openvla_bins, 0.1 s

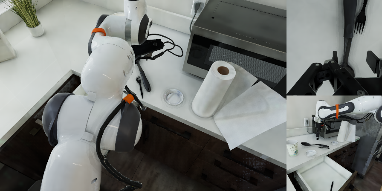R -12 -177 978, 6 48 88, -94 32 -11, 54. Camera 799, 0 -58 -81

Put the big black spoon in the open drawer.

128 128 128 128 128 129 157
